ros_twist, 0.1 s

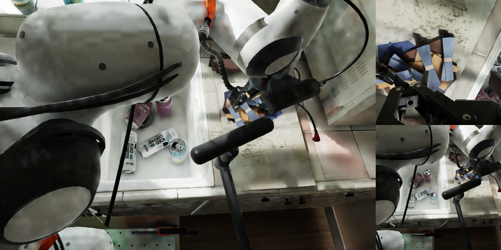R 384 -460 135, -4 -3 -100, -38 92 -1, 87. Camera 29 -212 740, 42 -11 -90, -1 -99 11

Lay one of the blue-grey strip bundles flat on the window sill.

twist: {linear: {x: 0.004, y: 0.004, z: 0.001}, angular: {x: 0.03, y: -0.02, z: 0.00}}
gripper: {position: 0.087}
